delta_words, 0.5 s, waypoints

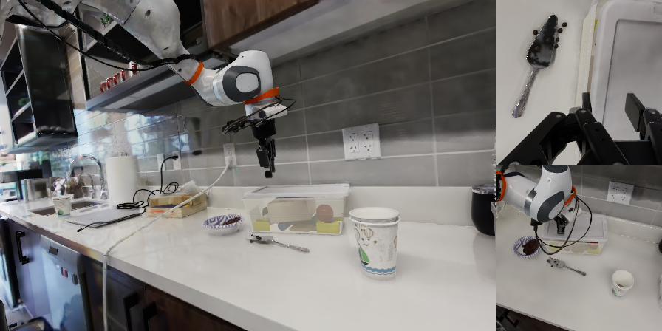R 61 64 767, 5 97 24, 32 -24 92, 39. Camera 268, -1 5 100, 99 11 0

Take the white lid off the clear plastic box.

R right 56 down 37 near 1 tipnear 13 cw 3 tipleft 3 open 1
